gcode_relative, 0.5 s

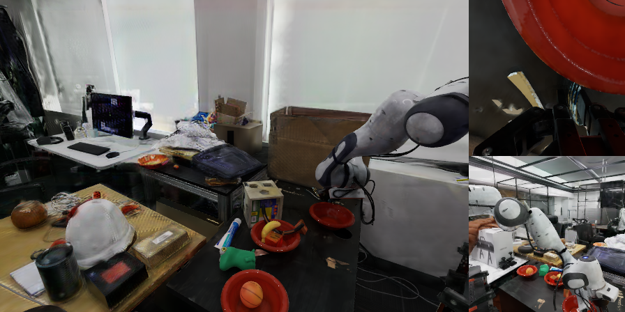R 660 -362 19, 23 -20 -95, 65 76 0, 18. Camera 244 584 604, 71 -61 -35, -65 -76 1

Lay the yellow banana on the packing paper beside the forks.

G91 G1 X-5.4 Y22.0 Z57.5 A-0.9 B0.4 C5.3 S19.7
